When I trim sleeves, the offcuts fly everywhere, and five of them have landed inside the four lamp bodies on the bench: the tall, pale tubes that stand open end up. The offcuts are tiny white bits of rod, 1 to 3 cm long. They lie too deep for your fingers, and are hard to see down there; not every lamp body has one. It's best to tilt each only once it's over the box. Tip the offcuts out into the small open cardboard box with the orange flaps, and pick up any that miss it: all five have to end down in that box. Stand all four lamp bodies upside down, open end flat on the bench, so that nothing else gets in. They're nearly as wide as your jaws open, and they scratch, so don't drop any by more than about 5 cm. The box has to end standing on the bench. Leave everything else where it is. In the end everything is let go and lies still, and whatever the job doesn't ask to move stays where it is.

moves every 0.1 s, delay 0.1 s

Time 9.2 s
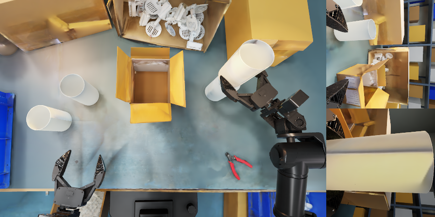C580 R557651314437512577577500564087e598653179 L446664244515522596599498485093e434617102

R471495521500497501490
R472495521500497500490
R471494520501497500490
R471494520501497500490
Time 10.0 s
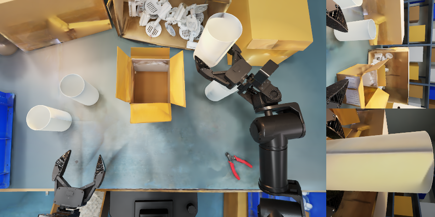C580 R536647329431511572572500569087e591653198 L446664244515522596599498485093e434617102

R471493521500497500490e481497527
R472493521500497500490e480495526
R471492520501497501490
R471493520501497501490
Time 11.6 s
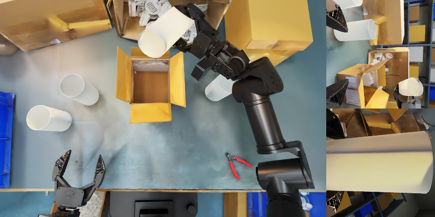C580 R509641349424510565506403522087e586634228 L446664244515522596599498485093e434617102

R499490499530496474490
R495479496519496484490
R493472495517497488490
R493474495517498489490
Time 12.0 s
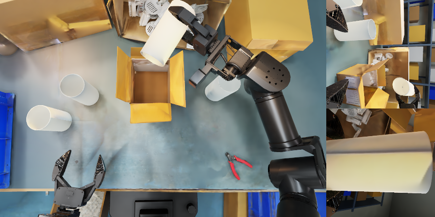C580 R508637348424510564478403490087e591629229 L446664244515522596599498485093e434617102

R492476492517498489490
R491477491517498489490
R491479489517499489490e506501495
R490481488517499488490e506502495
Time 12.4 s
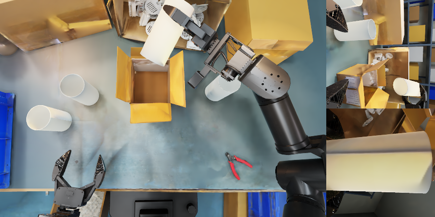C580 R506628345424507565463413466087e595627228 L446664244515522596599498485093e434617102

R488483484516499489490
R488483483516499489490
R485488480516498489490
R485490480516499488490
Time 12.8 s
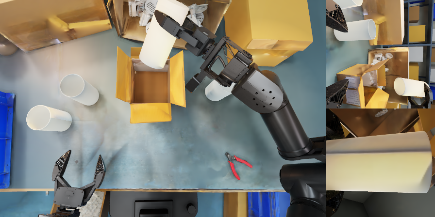C580 R501620339424504565451431447087e598627226 L446664244515522596599498485093e434617102

R484492478516499488490
R483492477516499489490
R490496486510499494490
R491499488508500495490
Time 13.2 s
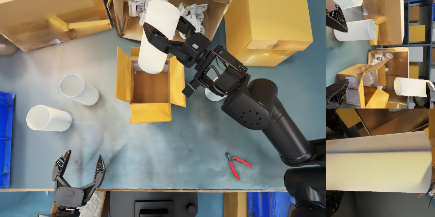C580 R496617331424502565442453433087e600627224 L446664244515522596599498485093e434617102

R492499488510501493490
R489499485510499493490
R494499492506499496490
R496500494504500497490
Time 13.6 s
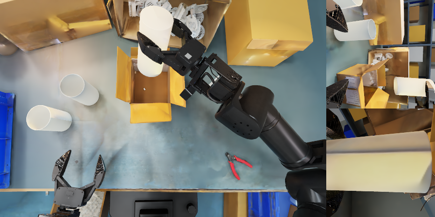C580 R492617327424500565439467428087e601628222 L446664244515522596599498485093e434617102

R496499494505501497490
R495499493505500497490
R495501494505500497490
R496500495504500497490
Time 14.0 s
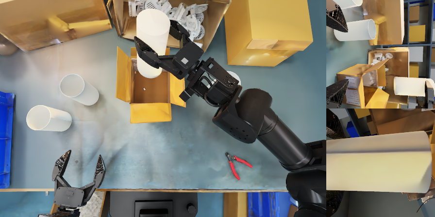C580 R491617324424500565438474426087e602628222 L446664244515522596599498485093e434617102

R496500494504500498490
R497500495504500498490
R497500496503500498490
R499500498
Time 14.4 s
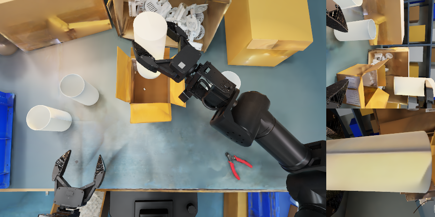C580 R489617322424499565437480425087e602628221 L446664244515522596599498485093e434617102

hold
hold
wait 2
R504500490501502500490
R508500479501503500490
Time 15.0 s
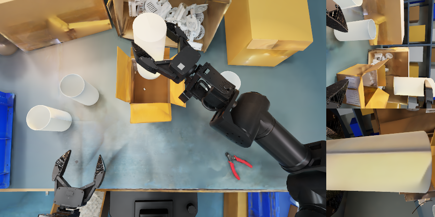C580 R490617321424499565436482425087e603628220 L446664244515522596599498485093e434617102

R509503470501503500490
R511502469501504500490
R511503467501504499490
R511503467501503499490
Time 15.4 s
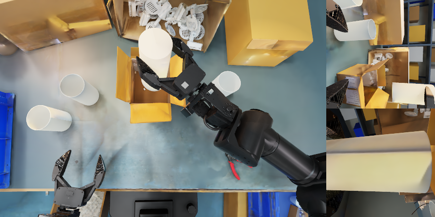C580 R494617311428498569432483429087e609628213 L446664244515522596599498485093e434617102

R511503467501503499490
R512503468501504499490
R512503467501504499490
R512504467500503500490
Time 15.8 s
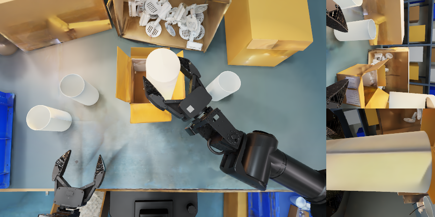C580 R499618298432498573428486432087e617626204 L446664244515522596599498485093e434617102

R512506468500503500490
R513507469501504499490
R514509469501504498490
R515510469500504499490
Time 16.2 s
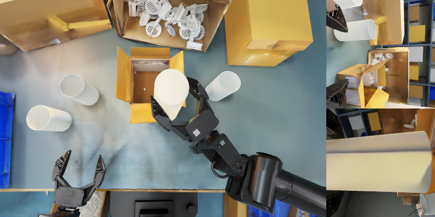C580 R505619286436497577424488437087e623622195 L446664244515522596599498485093e434617102

R517512471500503499490
R518515473500503499490
R520519477499504498490
R521521478499504498490
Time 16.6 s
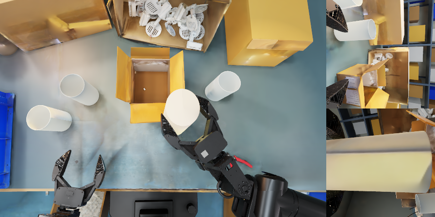C580 R512623275441496580420490441087e628615187 L446664244515522596599498485093e434617102

R522523482500504498490
R522526485500503498490
R521531490499504498490
R520534493499504498490
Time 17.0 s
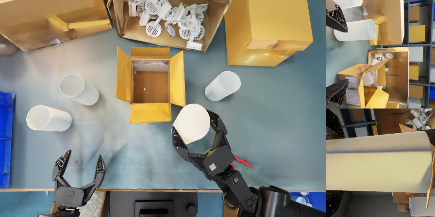C580 R521630269445495583417493445087e631609181 L446664244515522596599498485093e434617102

R517535496500504499490
R515536499500504498490
R512537501500504498490
R511536503500504498490
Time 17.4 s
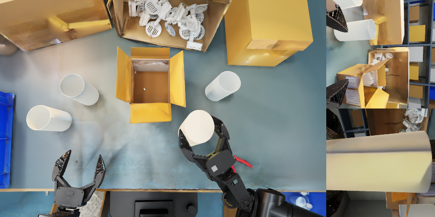C580 R528644268450496586414496450087e630614179 L446664244515522596599498485093e434617102

R509536504500503499490
R508535505501503499490e490526491
R507536505501503498490e488527490
R507536505500504498490
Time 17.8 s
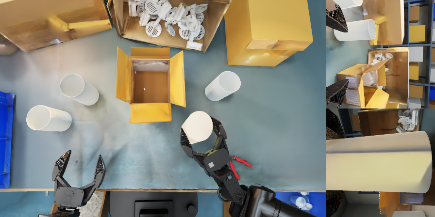C580 R531658269453495588412498453087e626623177 L446664244515522596599498485093e434617102

R506535505500503498490
R505533505501502499490
R503523503
R501520501
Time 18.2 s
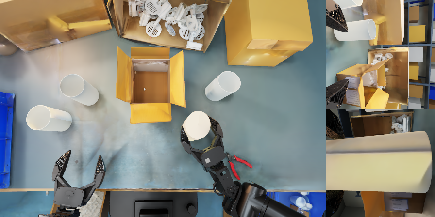C580 R533668271456495590410500456087e622630175 L446664244515522596599498485093e434617102

R500518500
R501520500500501499490
R501516500
R501510500
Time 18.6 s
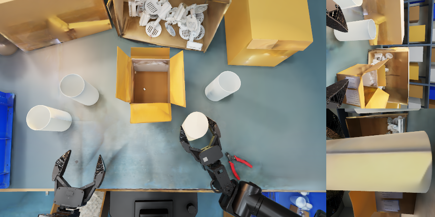C580 R533675272456495590410500456087e619635174 L446664244515522596599498485093e434617102

R500508499
R499508499
R499509499
R500508499
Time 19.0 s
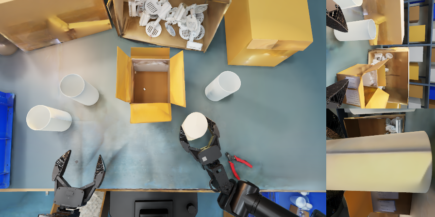C580 R533678272457495590410501457087e618637174 L446664244515522596599498485093e434617102

R500507499
R499507499
R499507499
R499504499
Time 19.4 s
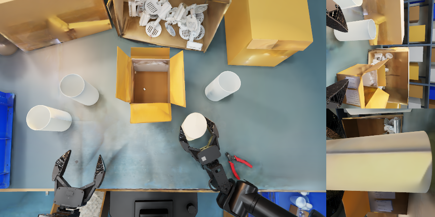C580 R533681272457495590410500457087e616638174 L446664244515522596599498485093e434617102

R500502500
hold
hold
R500501500500500500514
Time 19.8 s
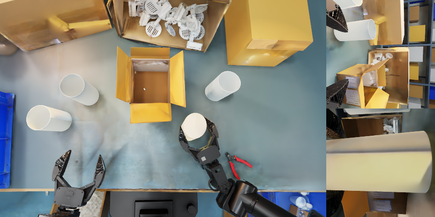C580 R533681272457495590410501457087e616638174 L446664244515522596599498485093e434617102

R500501500500500500506
R500501500500500500505
R500501500
hold
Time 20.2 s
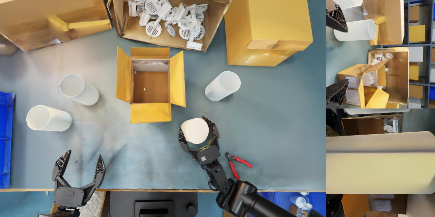C580 R533681272457495590410500457092e616638174 L446664244515522596599498485093e434617102

hold
hold
R500488500
R500476500
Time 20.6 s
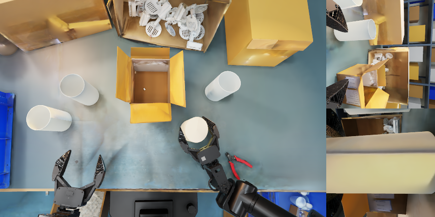C580 R533680272457496590410501457092e618636174 L446664244515522596599498485093e434617102

R503460501499500502500
R505452501498499503500
R515464505497497506500
R524482509494496510500
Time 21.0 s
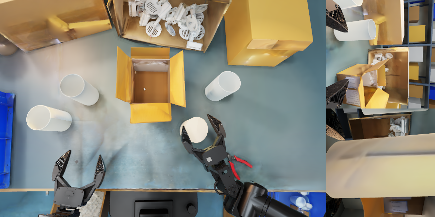C580 R535666272456496590410496456092e623628175 L446664244515522596599498485093e434617102

R531497511493497510500
R531502511493497509500
R531507511493497508500
R531508511494497508500
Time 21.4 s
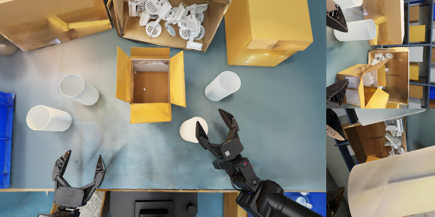C580 R546664277451498587415478452092e628619176 L446664244515522596599498485093e434617102

R531510511494497507500
R530511511493497507500
R528512511493497507500
R527514511494497507500
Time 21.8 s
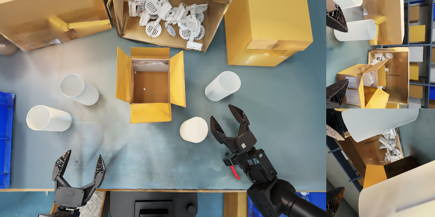C580 R558668282446501584422461451092e630614177 L446664244515522596599498485093e434617102

R517509507484499523500
R507503504475501536500
R496495499483500528500
R497495499482501530500
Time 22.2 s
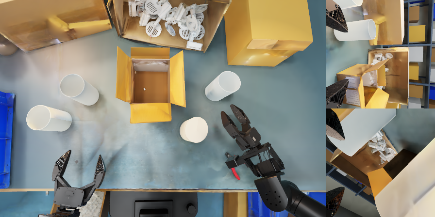C580 R563671284445502584443426465092e631610178 L446664244515522596599498485093e434617102

R499499499474501541500
R499495501471501546500
R501494503472501545500
R503495504472502545500
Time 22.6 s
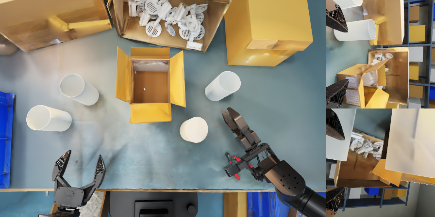C580 R562672282445503583493400499092e632607179 L446664244515522596599498485093e434617102

R505498504471502545500
R504499503471502545500
R505500503471502545500
R512510507480501530500e492527494
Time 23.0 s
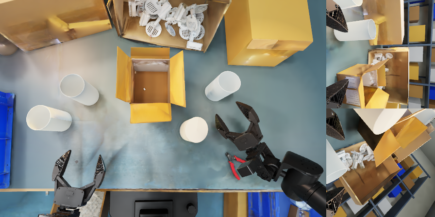C580 R562670283444502583556427539092e631610180 L446664244515522596599498485093e434617102

R521522510488500514500e490529495
R524528512490500509500
R521529512490500510500
R516530512490500510500
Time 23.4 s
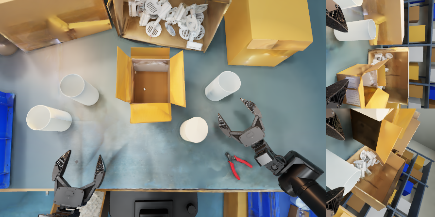C580 R569679287442506582571455553092e626622179 L446664244515522596599498485093e434617102

R513532511489500510500
R511532511489501511500
R509533511489501511500
R505520507494500506500
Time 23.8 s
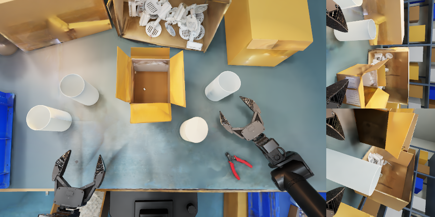C580 R573691291441509580576473559092e621631181 L446664244515522596599498485093e434617102

R505516506495501505500
R505519507493501507500
R503522506492501507500
R502512504496501503500
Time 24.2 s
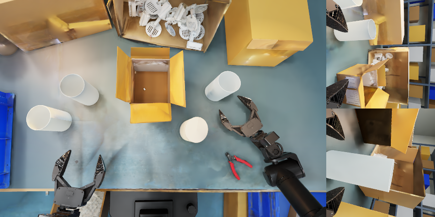C580 R575699294441512580579488560092e616638183 L446664244515522596599498485093e434617102

R503509503497500502500
R502511503496500503500
R502511503496501503500
R502508502497501503500e492508499
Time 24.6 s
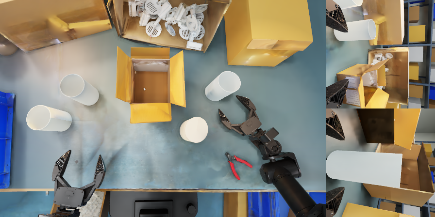C580 R575702295441513579579493560092e613640184 L446664244515522596599498485093e434617102

R502507502498500502500e493508499
R503507502498501502500
R503507502498501502500
R502506502498500502500
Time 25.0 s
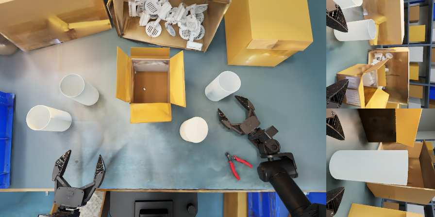C580 R576705296440514579580497560092e611643184 L446664244515522596599498485093e434617102

R502505502498500502500
R502502502
hold
hold
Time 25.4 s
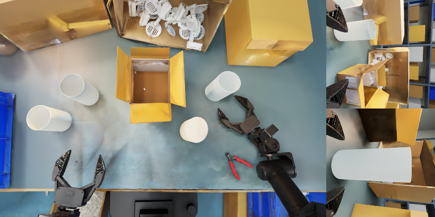C580 R576707296440514579580500560092e609644185 L446664244515522596599498485093e434617102

hold
R494503511
R487504521
R480502526
R481503526
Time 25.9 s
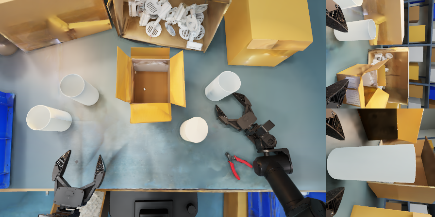C580 R572708303440514579580500560092e605646190 L446664244515522596599498485093e434617102

R481504527
R481504527
R485502520
R490501512
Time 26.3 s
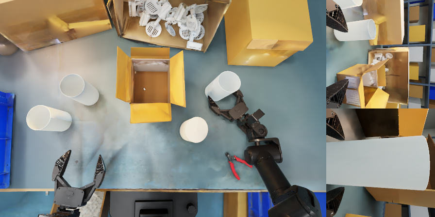C580 R565709312440514579580500560092e599649197 L446664244515522596599498485093e434617102

R497502505500501499493
R498502501500500500493
R498501499500500500486
R499500500500500500486
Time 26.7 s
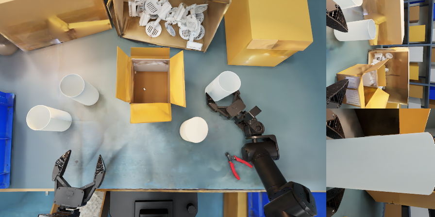C580 R564710314441514579580500560086e597650199 L446664244515522596599498485093e434617102

R500499499500500500486
R500500499500500500486
R500500500500500500493
R500500500500500500493
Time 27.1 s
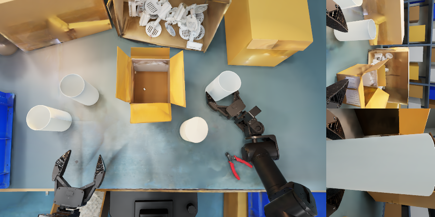C580 R564710314441514579580500560083e597649198 L446664244515522596599498485093e434617102

R499486500500500500493
R498471501
R492453507501498500490
R485446512501497501490
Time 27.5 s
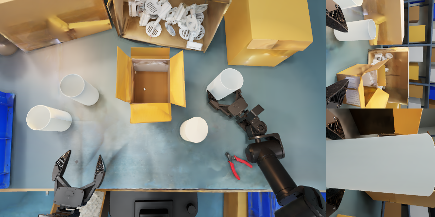C580 R564703314442515580581500559083e604645196 L446664244515522596599498485093e434617102

R479442518502497501490e519483496
R478443521502497501490e511488501
R478442523503498502490
R479444525503498501490
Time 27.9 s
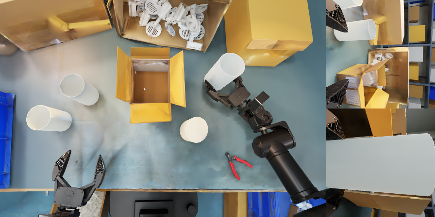C580 R556684321438515577578501562083e612638195 L446664244515522596599498485093e434617102

R475444526503497500490
R474445526502497500490
R472446527502497501490
R470447527503498501490e489498523
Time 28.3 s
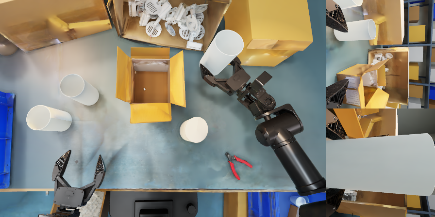C580 R546666330436515575576501565083e613634201 L446664244515522596599498485093e434617102

R469455524503498501490e486501521
R471461520503498502490
R484477512
R495489505
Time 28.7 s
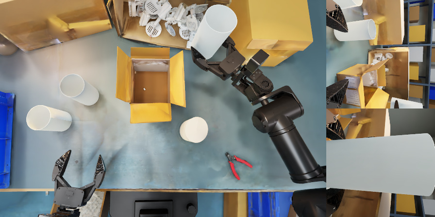C580 R535651338433512574574500567083e609634209 L446664244515522596599498485093e434617102

hold
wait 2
R490492506
R479486511500499500490
R469482513
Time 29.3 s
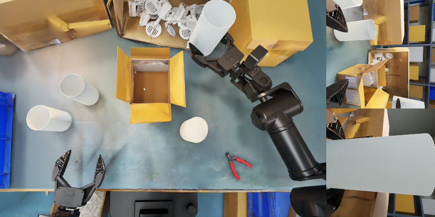C580 R532649340434512574574500567083e607633211 L446664244515522596599498485093e434617102

R468485513501498500490
R467488513
R467489513
R470490512501499501490
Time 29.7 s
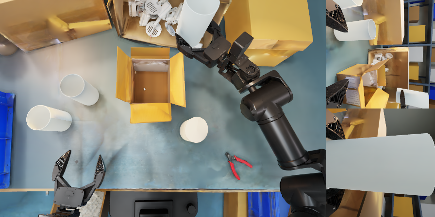C580 R520644346432512573573500568083e600634219 L446664244515522596599498485093e434617102

R472491511e477504514
R485495507516497483490e489500509
R494495502532494467490
R500499500537494460490
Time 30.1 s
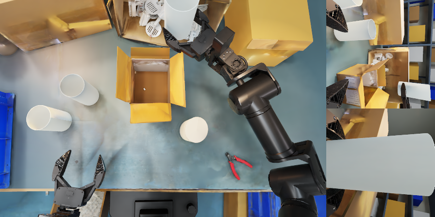C580 R511640349432510572566467567083e594633224 L446664244515522596599498485093e434617102

R500504499537494459490
R500502499537494459490
R501502500537494460490
R500500500538494460490e504487506
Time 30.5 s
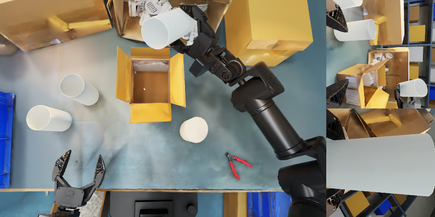C580 R511641349432510572530413540083e597628226 L446664244515522596599498485093e434617102

R501500501537494460490e504488505
R499489500527496472490
R498478499518498483490
R494472496516498487490
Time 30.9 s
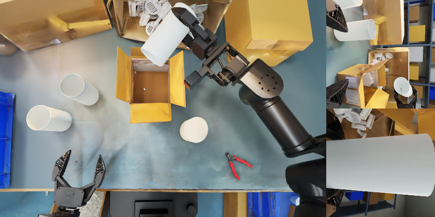C580 R511639349432510572482402497083e599623228 L446664244515522596599498485093e434617102

R493473495515497487490
R492475493515498487490
R492475493516499487490
R489479490515498487490
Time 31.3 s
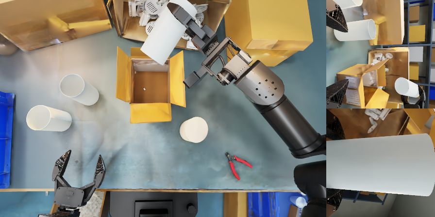C580 R509629347432507573464410475083e602619228 L446664244515522596599498485093e434617102

R490480489515498487490
R489481487515499487490
R486483484515499487490
R483485482515498487490
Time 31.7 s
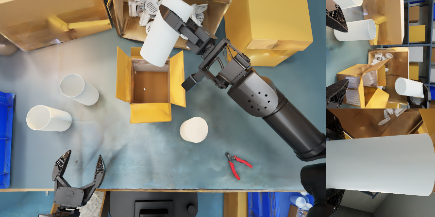C580 R505622343432505573449426456083e604616228 L446664244515522596599498485093e434617102

R483486482515498487490
R483488481515499487490
R483490480515499487490e501502498
R489494487509499493490e500503498
